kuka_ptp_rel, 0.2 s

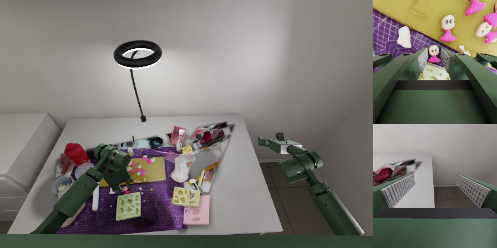R joints 112 -88 72 77 -9 -52 -157, 671 -429 174, 75 -2 -66, -2 -100 2, 85. L joints -100 -103 112 -76 8 90 -56, 470 300 15, 0 0 -100, 54 -84 0, 30. Torso joints 344. Base. Camera 114 -2 905, 67 -1 -74, 0 -100 1

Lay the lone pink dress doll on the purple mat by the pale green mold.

L: PTP_REL {A1 0.04, A2 -0.02, A3 -0.13, A4 -0.35, A5 0.10, A6 0.27, A7 -0.31}
L: GRIP(17.9)
